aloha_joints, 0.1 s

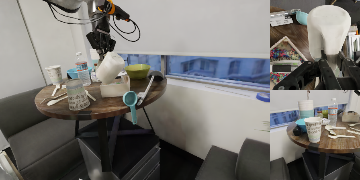R joints 13 -2 -20 -103 -22 85 -94, 461 -167 191, -32 -32 -89, -95 7 31, 23. Camera 82 -606 271, 73 57 -38, 59 -81 -7
[0.227, -0.028, -0.357, -1.804, -0.386, 1.485, -1.645, 0.26]

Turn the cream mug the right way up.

[0.039, 0.323, -0.464, -1.346, 0.026, 1.119, -1.957, 0.00]
